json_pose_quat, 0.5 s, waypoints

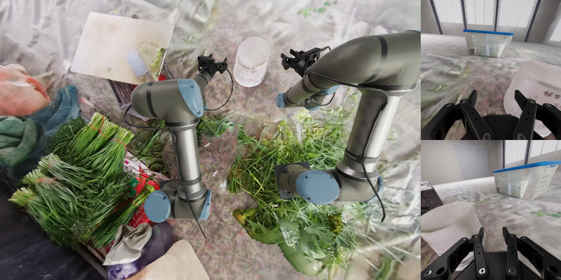R 656 -399 186, 88 30 -38, 29 -95 -9, 50. L 721 -38 183, 76 -53 -37, -54 -84 9, 88. Camera 142 -17 1049, 13 11 -99, -14 -98 -13
{"right": {"position": [0.656, -0.399, 0.186], "rotation": [0.120, -0.824, -0.097, -0.545], "gripper": 0.050}, "left": {"position": [0.721, -0.038, 0.183], "rotation": [0.191, 0.801, -0.210, 0.527], "gripper": 0.088}}

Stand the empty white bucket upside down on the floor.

{"done": true}
